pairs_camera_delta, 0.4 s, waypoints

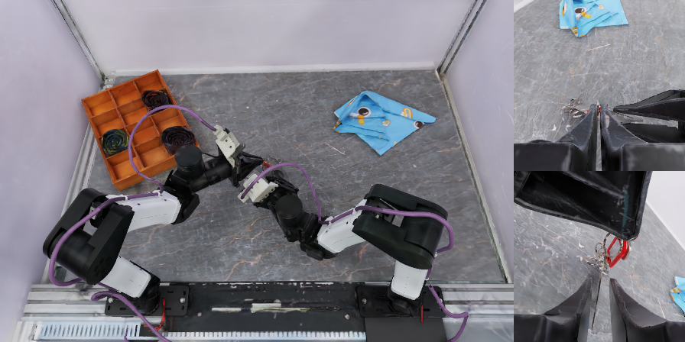R 36 14 970, -41 -70 58, 67 -66 -33, 18. L 3 -28 933, 87 -40 29, 49 74 -45, 2. Camera 955, -4 -49 -87

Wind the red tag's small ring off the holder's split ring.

R: position x=+0 y=+0 z=+1 rotation rx=-0.1 ry=+0.0 rz=-0.1 grip=-7 | L: position x=+0 y=+0 z=+0 grip=-2
